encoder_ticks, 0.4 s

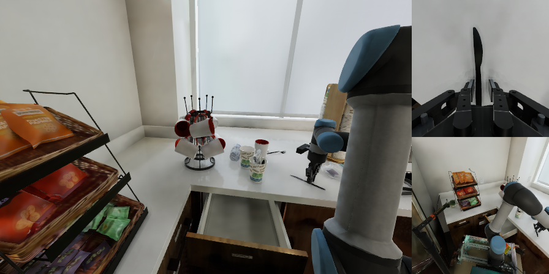R joints -252 -72 114 -132 -90 -62, 287 -460 24, 0 -1 -100, -18 -98 1, 25. Camera 203 411 504, 64 -69 -34, -74 -68 0
-823,1230,3343,544,1025,1340,25

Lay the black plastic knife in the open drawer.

-823,1235,3349,536,1025,1340,25
